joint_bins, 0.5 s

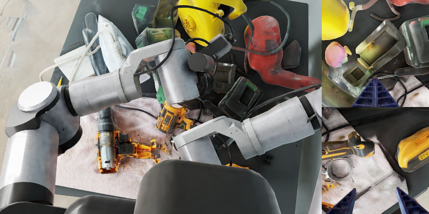R joints -87 -33 98 -128 -64 80 67, 184 -76 110, 10 -15 -98, -61 -79 6, 58. L joints -58 23 -51 -92 43 81 65, 411 -42 137, 29 -28 -92, -70 -72 0, 3. Camera 125 27 1145, 18 2 -98, 12 -99 0

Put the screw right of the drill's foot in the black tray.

132 127 123 138 129 112 76 146 122 102 122 185 119 98 137 0
